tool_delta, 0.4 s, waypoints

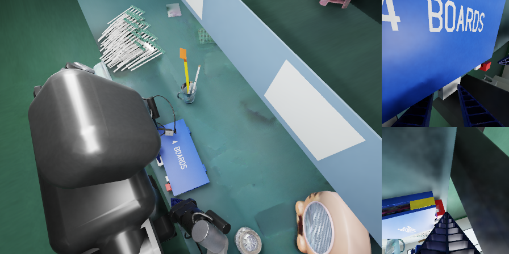R -83 904 60, -50 77 41, -83 -27 -49, 0. L -159 932 256, 28 73 -63, 29 -69 -67, 42. Camera 969, 0 91 42, 100 0 0

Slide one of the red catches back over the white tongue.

R471488537500500500500 L500496500501500500501
